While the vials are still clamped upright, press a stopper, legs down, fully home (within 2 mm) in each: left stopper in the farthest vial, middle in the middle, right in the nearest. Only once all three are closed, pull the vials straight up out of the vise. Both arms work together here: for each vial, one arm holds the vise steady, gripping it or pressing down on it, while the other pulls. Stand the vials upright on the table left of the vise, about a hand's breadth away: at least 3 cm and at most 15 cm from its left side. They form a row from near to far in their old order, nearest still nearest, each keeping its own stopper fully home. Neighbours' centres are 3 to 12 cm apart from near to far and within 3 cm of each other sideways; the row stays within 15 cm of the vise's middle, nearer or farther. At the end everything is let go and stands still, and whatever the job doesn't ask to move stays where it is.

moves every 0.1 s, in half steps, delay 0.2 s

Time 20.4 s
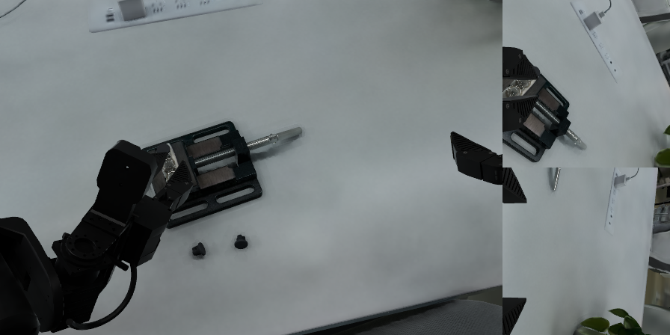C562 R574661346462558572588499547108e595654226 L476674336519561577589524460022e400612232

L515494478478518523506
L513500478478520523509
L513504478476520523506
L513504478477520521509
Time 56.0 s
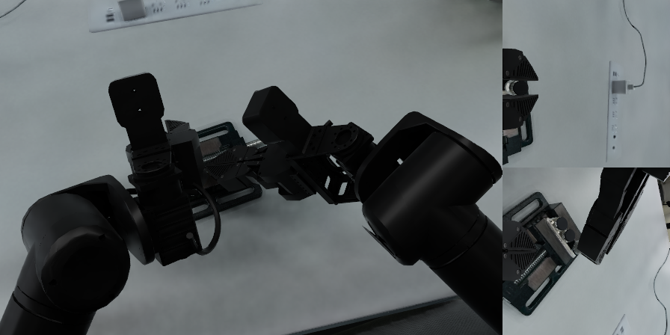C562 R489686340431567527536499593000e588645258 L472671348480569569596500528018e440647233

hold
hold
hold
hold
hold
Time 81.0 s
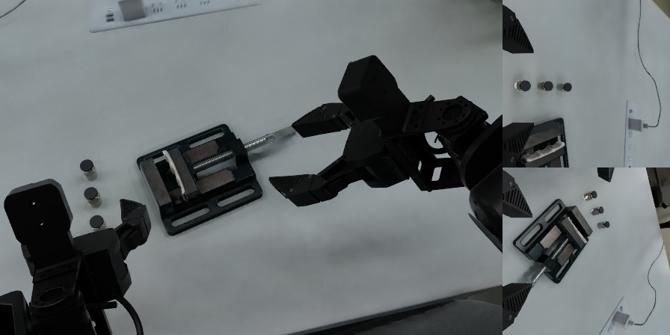C562 R512669336431567527537501593082e605641255 L452670316477570568595501531085e421649204

R508484499 L501484494
R508484499 L501484494
R506484501 L501486496
R500486502 L498490500
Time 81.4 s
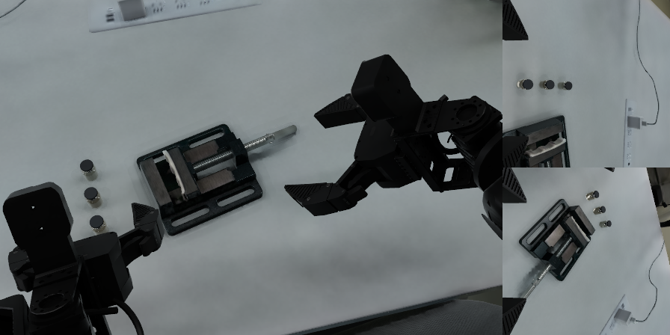C562 R515668335431568527537501593108e607640254 L453667314477570568595501531108e421649203

R494486501 L496494501
R492486501 L496494501
R494486501 L497492504
R495490503 L497492504
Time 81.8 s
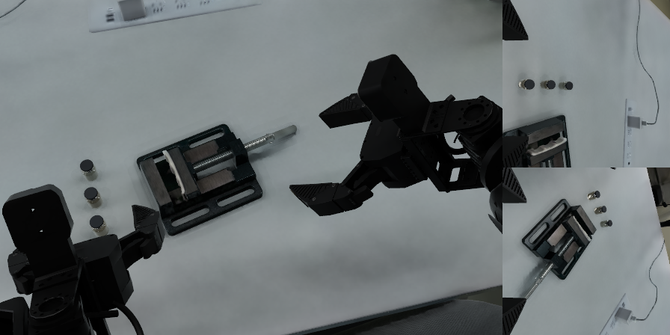C562 R516668335431567527537501593108e608640253 L453667313477570568595501531108e421649203

R496494501 L497494504
R498496502 L498494502
L500496502
hold
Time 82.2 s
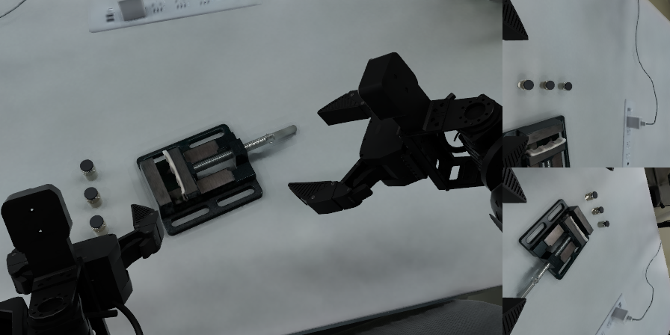C562 R516667336431567527537500593108e608640253 L453666314477569568595501531108e421649203

hold
hold
hold
hold
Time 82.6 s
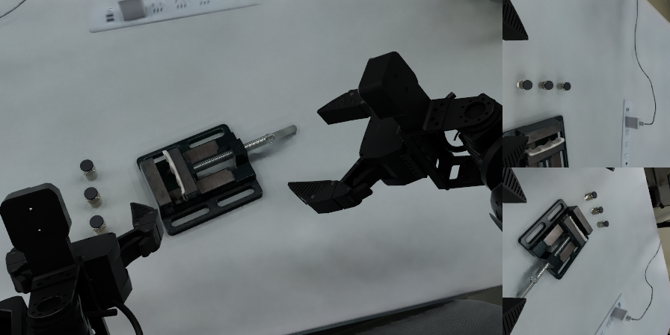C562 R516666336431567527537500593108e608640253 L453666314477569569595500531108e421649203

hold
hold
hold
hold
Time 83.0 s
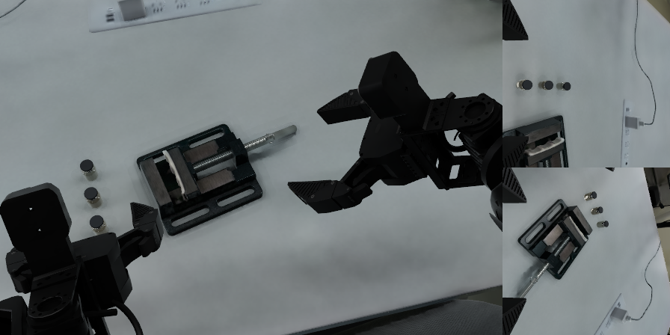C562 R516666336431566527537500593108e608640253 L453666314477569569595500531108e421649203

hold
hold
hold
hold
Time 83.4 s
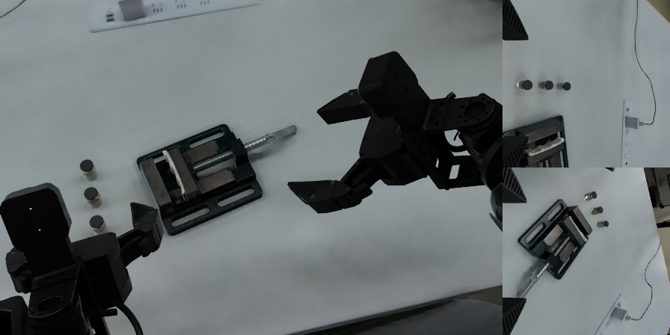C562 R516666336431566527537500593108e608640253 L453666314477569568595500531108e421649203

hold
hold
hold
hold
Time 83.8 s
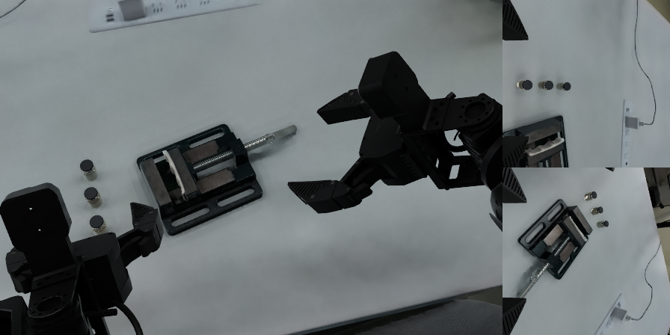C562 R516666336431566527537500593108e608640253 L453666314477569568595500531108e421649203

done
